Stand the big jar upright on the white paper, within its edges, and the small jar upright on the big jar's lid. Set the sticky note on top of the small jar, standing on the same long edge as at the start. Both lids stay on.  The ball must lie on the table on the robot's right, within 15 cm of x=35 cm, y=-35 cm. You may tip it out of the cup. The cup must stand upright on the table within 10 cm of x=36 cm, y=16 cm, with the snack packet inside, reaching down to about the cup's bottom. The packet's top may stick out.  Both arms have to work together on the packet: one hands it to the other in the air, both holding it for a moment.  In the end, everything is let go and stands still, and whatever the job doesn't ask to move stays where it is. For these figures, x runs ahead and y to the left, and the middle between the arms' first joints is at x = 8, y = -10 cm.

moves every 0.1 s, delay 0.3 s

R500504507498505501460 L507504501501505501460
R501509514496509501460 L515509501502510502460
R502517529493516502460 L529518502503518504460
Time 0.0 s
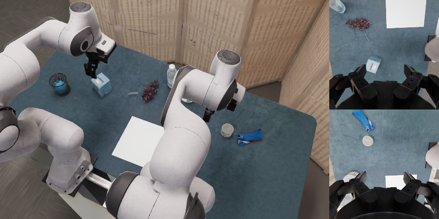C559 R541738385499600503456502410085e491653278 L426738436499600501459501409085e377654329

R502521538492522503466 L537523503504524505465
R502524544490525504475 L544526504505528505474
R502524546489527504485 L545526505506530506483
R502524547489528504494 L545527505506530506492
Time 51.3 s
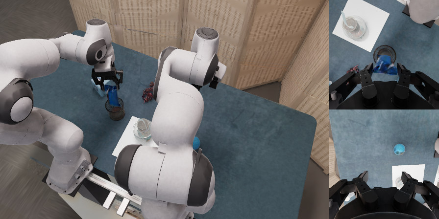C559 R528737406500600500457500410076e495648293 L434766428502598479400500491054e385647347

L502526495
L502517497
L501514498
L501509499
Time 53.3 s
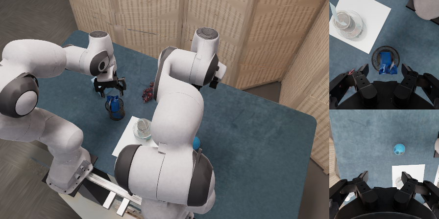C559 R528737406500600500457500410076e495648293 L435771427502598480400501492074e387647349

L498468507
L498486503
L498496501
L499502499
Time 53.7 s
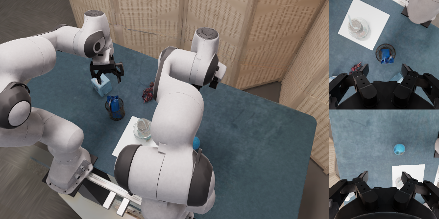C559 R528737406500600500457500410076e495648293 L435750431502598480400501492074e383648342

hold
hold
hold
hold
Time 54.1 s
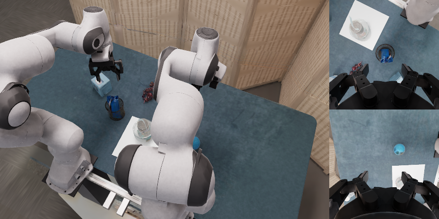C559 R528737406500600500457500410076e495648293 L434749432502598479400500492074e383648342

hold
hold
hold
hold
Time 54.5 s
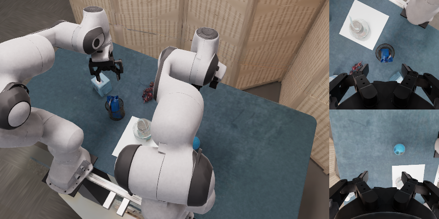C559 R528737406500600500457500410076e495648293 L434749432502598480400500492074e383648342

hold
hold
hold
hold
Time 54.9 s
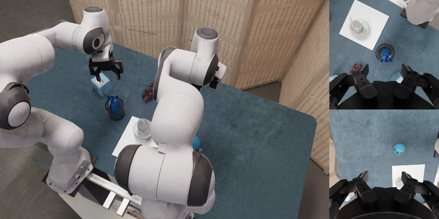C559 R528737406500600500457500410076e495648293 L434749432502598480400500492074e383648342

hold
hold
hold
hold
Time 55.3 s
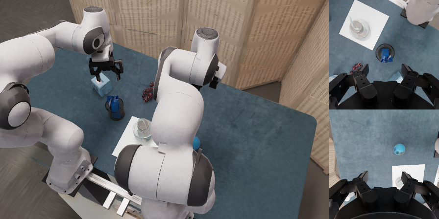C559 R528737406500600500457500410076e495648293 L434749432502598480400500492074e383648342

done
